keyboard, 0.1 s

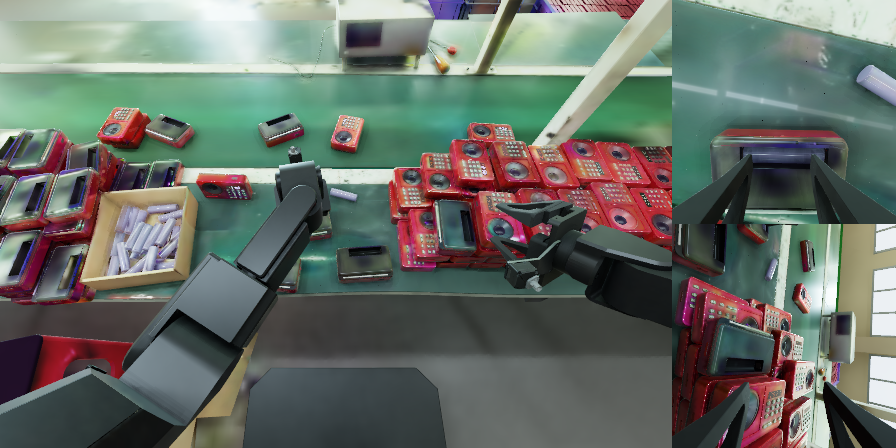R 261 407 235, -48 50 72, -10 -85 52, 57. L -70 557 355, -5 97 25, 98 0 19, 45. Base. Camera 605, 0 86 50, 100 0 0

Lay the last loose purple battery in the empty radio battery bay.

L> d3 r1 s3 i1 e1
